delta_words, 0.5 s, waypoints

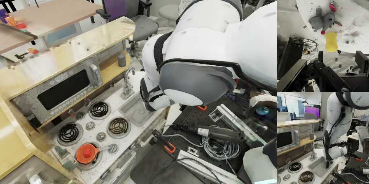R 161 661 664, 18 77 62, -97 2 25, 60. Camera 755, 0 75 66, 100 0 0

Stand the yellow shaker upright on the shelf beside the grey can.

R right 7 down 5 away 4 tipaway 1 cw 2 close 1
